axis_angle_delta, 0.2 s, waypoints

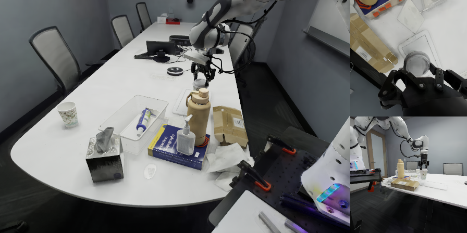R 662 -262 179, 2 2 -100, 100 0 2, 76. Camera 91 543 641, 56 -59 -58, -71 -70 3

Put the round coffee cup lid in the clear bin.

position: 3.3 2.2 -2.2; rotation: -0.40 0.89 0.23 1.8; gripper: 3.5
